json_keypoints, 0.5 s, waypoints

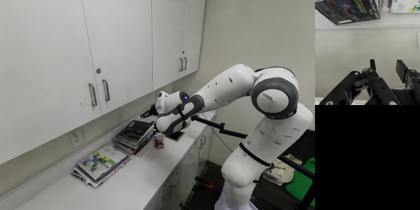R 574 -57 403, 82 -13 -57, 13 99 -3, 40. Camera 25 597 866, 52 -75 -42, -82 -57 0
{"arm": {"points": [475.8, -41.9, 471.0, 569.7, -86.9, 404.2, 577.5, -27.2, 402.1]}}

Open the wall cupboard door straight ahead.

{"arm": {"points": [444.3, 94.3, 634.8, 545.7, 60.1, 572.7, 547.7, 120.3, 572.1]}}
